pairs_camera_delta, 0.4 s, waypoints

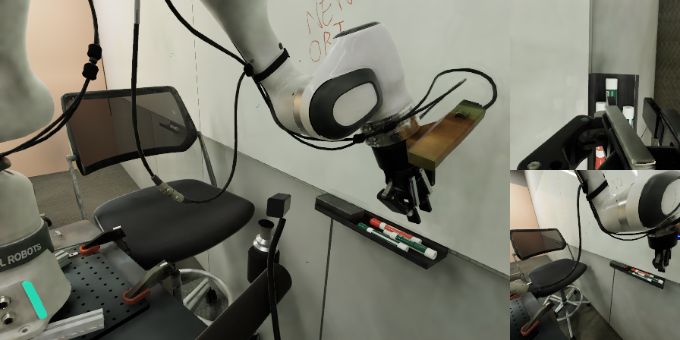R 304 77 559, 46 81 37, -75 58 -33, 32. Camera 395, 0 -94 -35

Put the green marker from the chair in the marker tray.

done
